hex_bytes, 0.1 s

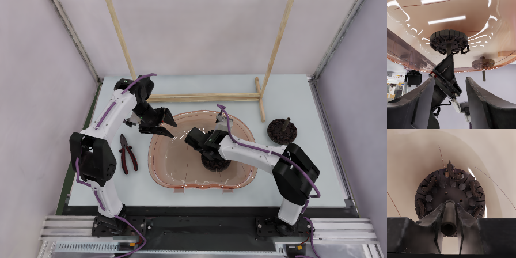R 65 873 435, 24 75 62, 93 0 -37, 15. L -114 779 475, 40 91 -9, 22 0 98, 44. Camera 976, -3 85 52, 100 4 0

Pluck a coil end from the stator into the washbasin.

87C7DC7B5820841835FFF7A78078487FC8087F0812
